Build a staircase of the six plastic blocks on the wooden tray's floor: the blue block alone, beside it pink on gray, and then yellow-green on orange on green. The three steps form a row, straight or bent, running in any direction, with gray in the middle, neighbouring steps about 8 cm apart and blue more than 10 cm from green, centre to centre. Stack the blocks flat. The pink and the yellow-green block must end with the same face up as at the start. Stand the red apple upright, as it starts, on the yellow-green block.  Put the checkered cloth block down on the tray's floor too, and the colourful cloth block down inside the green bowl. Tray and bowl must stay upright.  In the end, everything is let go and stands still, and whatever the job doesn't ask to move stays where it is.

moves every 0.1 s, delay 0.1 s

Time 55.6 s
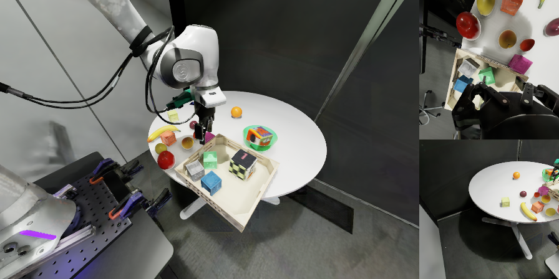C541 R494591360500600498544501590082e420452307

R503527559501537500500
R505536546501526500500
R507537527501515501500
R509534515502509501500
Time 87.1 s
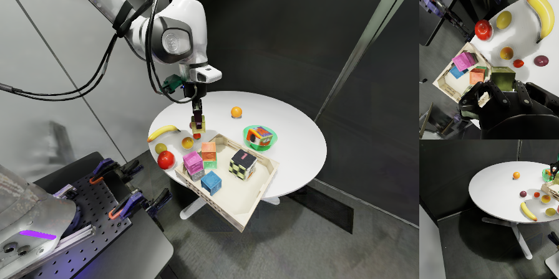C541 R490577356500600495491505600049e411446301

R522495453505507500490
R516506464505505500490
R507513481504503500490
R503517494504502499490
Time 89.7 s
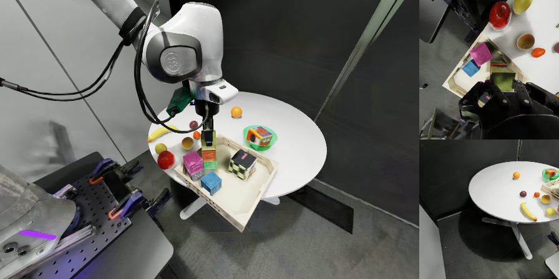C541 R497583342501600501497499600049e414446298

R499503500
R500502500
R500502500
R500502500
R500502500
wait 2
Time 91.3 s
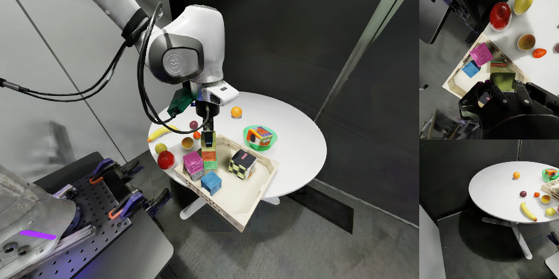C541 R497584342500600500498500600049e414446299

R499500500500500500532
R499500500500500500524
R499500500500500500514
R499500500500500500505
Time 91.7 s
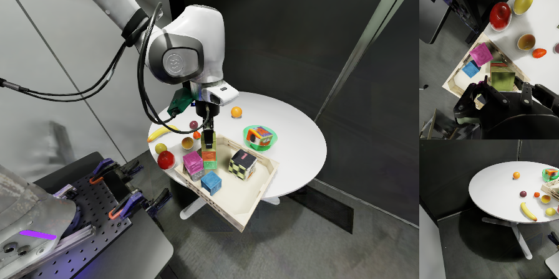C541 R497584342500600500498500600081e414446299

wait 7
R498492499
R496485498499500501500
R494473497499500502500
R494462497
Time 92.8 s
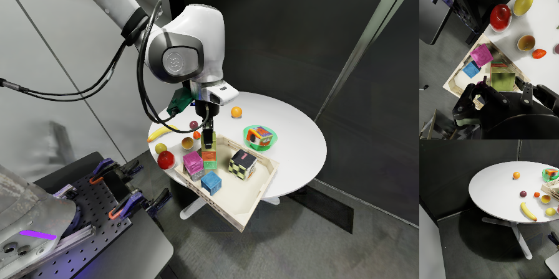C541 R496581342498600499498501600080e412445297

R488451498499498500500
R482444498500496500500
R465458497499489499508
R451474496499484498508
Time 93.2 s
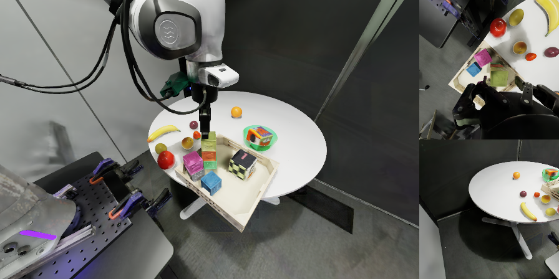C541 R493569343496600500494500600083e406442293

R434504494499476498506
R423527492499471498500
R421543492500468497500
R423551492501468497500
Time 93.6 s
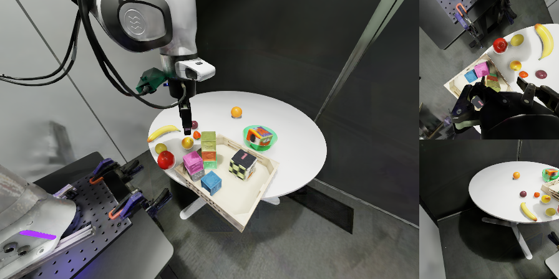C541 R472573343494600498469500595088e397439289

R436555494502474496500
R448556496502479495500
R467551499503486495500
R481549501502491495500
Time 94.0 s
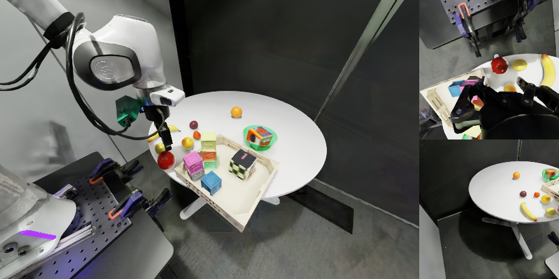C541 R453590341496600498447500585088e396440291

R494539503502495496500
R501531504502497497500
R504519505501498497500
R504510505501498497500
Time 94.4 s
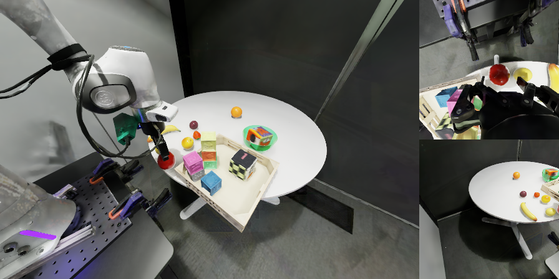C541 R450600341498600499445500583088e402442296

R505503506501499497500
R505500506501499497500
R505499506501499497500
R505500506501499497500
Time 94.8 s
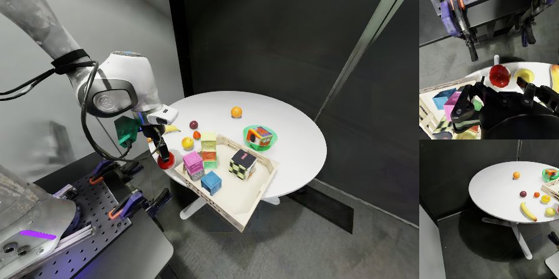C541 R451601341498600499444500583088e403442298

R504500504
R503501502
R502501501
hold
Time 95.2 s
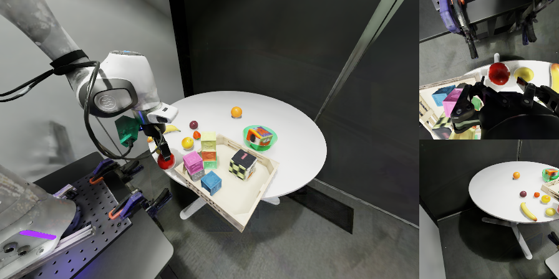C541 R451601342500600500443501582088e403442298

hold
hold
hold
hold
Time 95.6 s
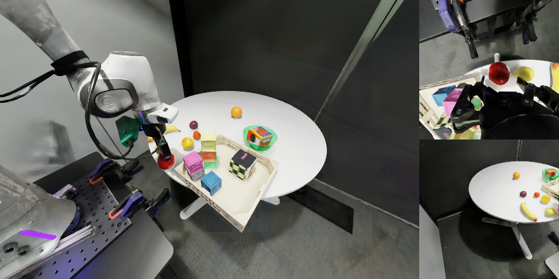C541 R452601342501600500444501583088e404443299

R502506501501500500500
R504512503502500499500
R505519504502500498500
R505524505502500498500
R504522503
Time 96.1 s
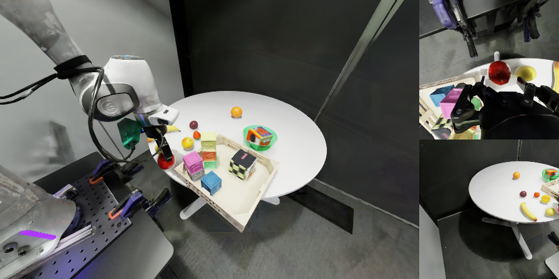C541 R453605343503600502444500583088e407444301

R503519502
R498514498499500502500
R494510494498500504500
R494505495498500503500
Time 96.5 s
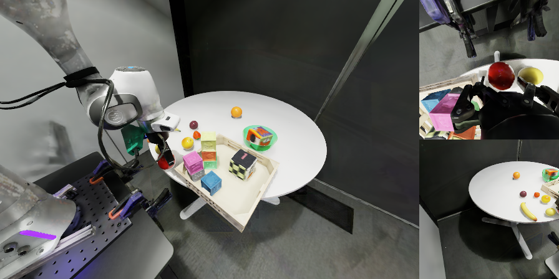C541 R453610343502600501444500583088e411447306

R496502496
R497500497
R498499498
R498499498499500502460
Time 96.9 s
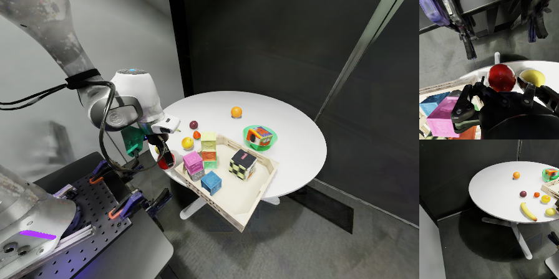C541 R452611343502600501444500583088e412448306

R498499498499500502460
R498499498499500502460
R499498499500500501460
R499499499500500501460
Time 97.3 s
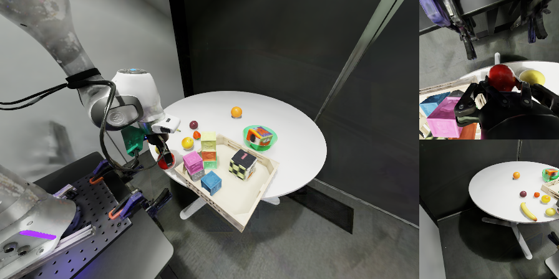C541 R452611342501600500444501583071e412447306

R499499499500500501460
R499499499500500501460
hold
R499499499
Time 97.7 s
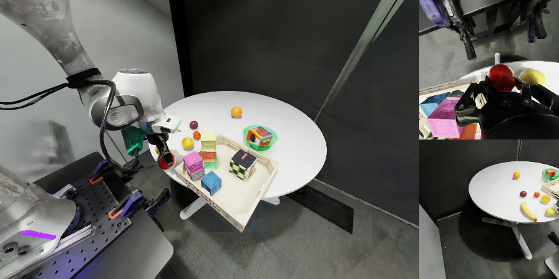C541 R452610342501600500444500583071e412447306

R499499499
R499499499
R497492497
R496484496499500501490
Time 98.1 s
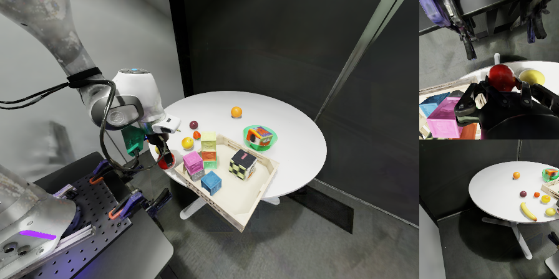C541 R452610342500600500444500583071e411447305

R497473495499500502490
R500462496
R509445497
R516431498
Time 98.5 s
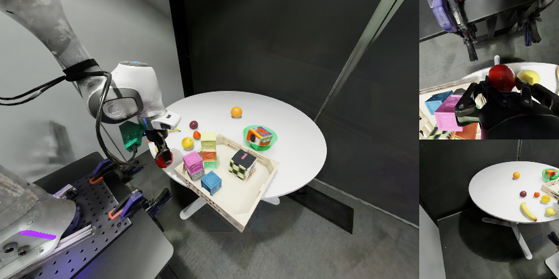C541 R451603341497600498443500582071e405444299

R530421498501502498490
R542416498501503498490
R556420497501503498490
R566427496500504498490
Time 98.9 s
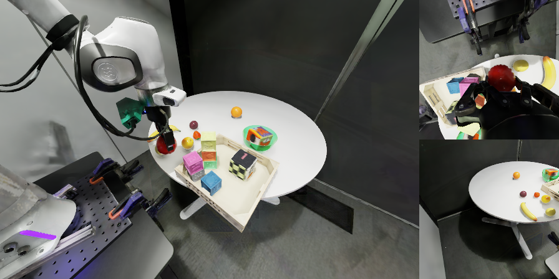C541 R461580342497600499445499584071e395439288

R572436497500504498490
R575444499499504498490
R572460500499503498490
R569473501498503498490
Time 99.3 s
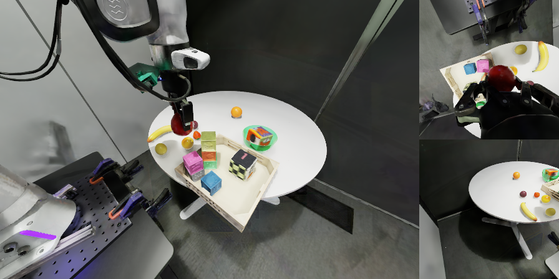C541 R481560342498600501449498586071e393439285

R558500501498502498490
R548520502
R533530502
R524531502499501499490
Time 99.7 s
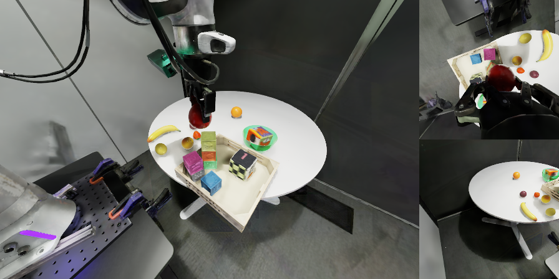C541 R493559342498600500450499587071e400440288

R519522503
R516513502500501497490
R514506502501501497490
R513502501501501497490
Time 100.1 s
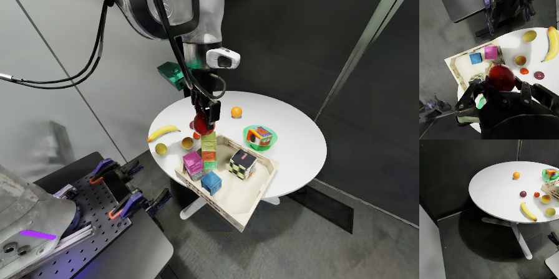C541 R494564342497600499450499587071e404441292

R512502501501501497490
R512503500501501497490
R510504500
R506504501
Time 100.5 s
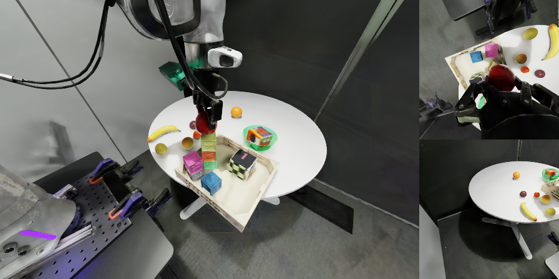C541 R497564342499600500451499587071e405442292

R503503502
R501501502
hold
hold
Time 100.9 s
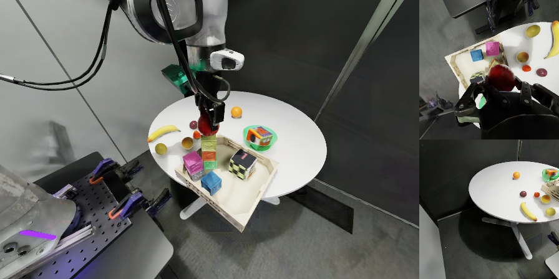C541 R498565342500600500451500587071e406442292

hold
hold
hold
hold
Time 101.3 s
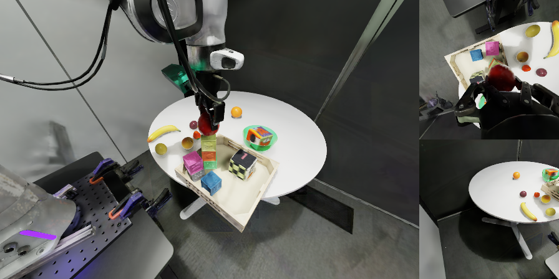C541 R498565343500600500451500587071e406442293

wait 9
R500504500500500499490
R502509501
R503512502500500498490
R504514502
R501513500
R498511498499500501490
R498509498
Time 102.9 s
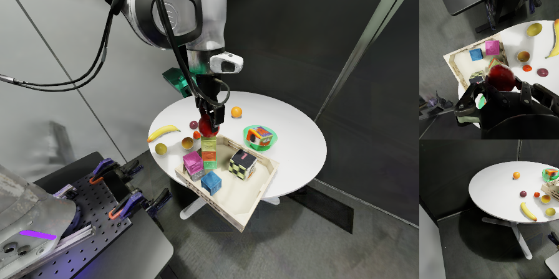C541 R498568343500600500451500587071e406442293

R499506499
R499505499
R500505500
R500505500
R500504500
R500504500
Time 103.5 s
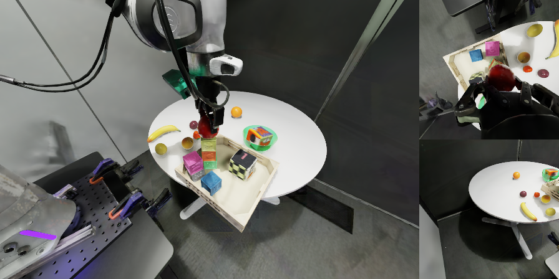C541 R497569342500600500451500587071e407442293

R500503500
hold
hold
hold
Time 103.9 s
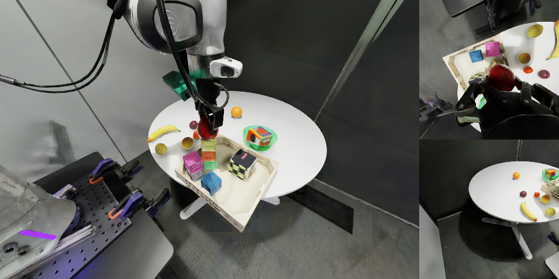C541 R497569342499600500451500587071e407443294

hold
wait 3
R500500500500500500517
R500500500500500500518
R500500500500500500518
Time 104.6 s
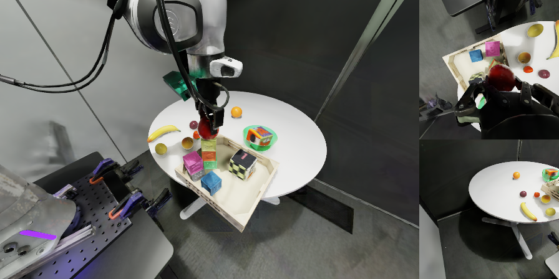C541 R497569342500600500451500587077e407443294

R500500500500500500511
hold
hold
hold
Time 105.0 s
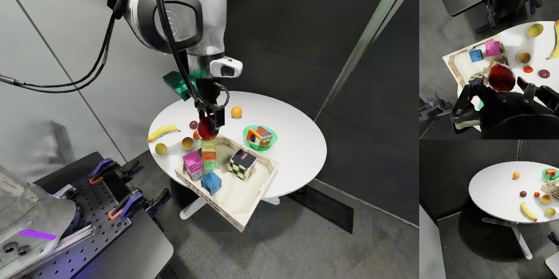C541 R497569343500600500451500587089e407442293

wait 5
R498491499
R496483498499500501500
R496470498
R496458497
R497444497
R498435497500501500500
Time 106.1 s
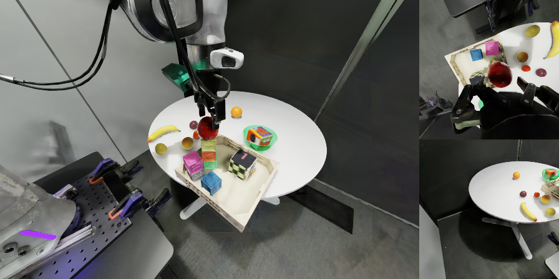C541 R498561343500600500450500587089e404441291

R497441497
R496450496
R495475495
R496495495
